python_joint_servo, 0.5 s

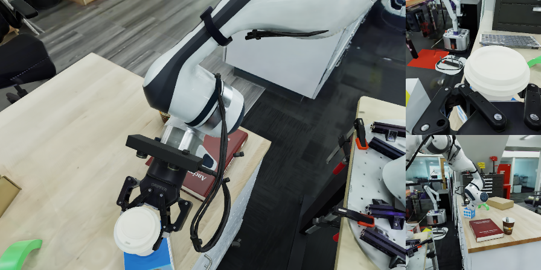R joints 8 34 17 -112 89 128 38, 543 429 148, 0 93 -37, 100 0 0, 70. Camera 375 510 659, 24 -55 -80, -91 -40 0
arm.servo_j([0.141, 0.592, 0.293, -1.950, 1.559, 2.233, 0.667])
arm.gripper.move(0.070)

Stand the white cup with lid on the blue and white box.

arm.servo_j([0.140, 0.592, 0.295, -1.950, 1.558, 2.233, 0.667])
arm.gripper.move(0.086)
